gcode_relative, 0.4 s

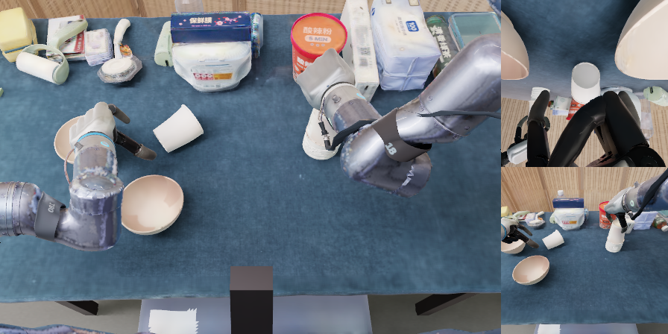R 443 -138 122, 0 -2 -100, 94 34 -1, 57, tips -31 85 131, -36 138 136, -35 79 81, -47 80 67, -56 85 47. L 413 220 77, 42 -65 -63, 80 60 -7, 93, tips 29 68 137, 39 154 135, 33 87 75, 49 84 63, 61 85 46. Camera -1 0 701, 49 1 -87, 0 -100 -1

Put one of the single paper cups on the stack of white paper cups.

T1 G91 G1 X-0.5 Y0.2 Z-8.6 A0.0 B0.0 C0.0 S42.6
T2 G91 G1 X0.0 Y0.0 Z0.0 A0.0 B0.0 C0.0 S98.8
